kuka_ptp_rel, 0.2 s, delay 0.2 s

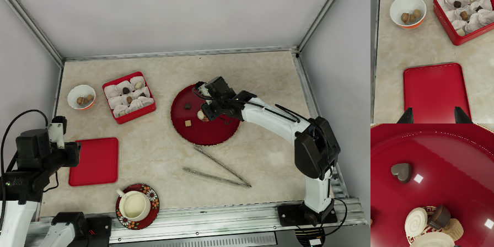R joints 38 122 94 -31 3 1, 419 -79 85, 43 27 -86, 58 -81 3, 35. L joints -3 50 51 -52 0 1, 246 386 207, 62 -3 -78, -6 -100 -1, 39. Camera -10 37 927, 40 -2 -92, -6 -100 0

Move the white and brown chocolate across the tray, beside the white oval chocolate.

R: PTP_REL {A1 0.61, A2 -3.28, A3 -7.62, A4 4.27, A5 -2.08, A6 -2.64}
R: GRIP(32.6)
L: GRIP(38.0)
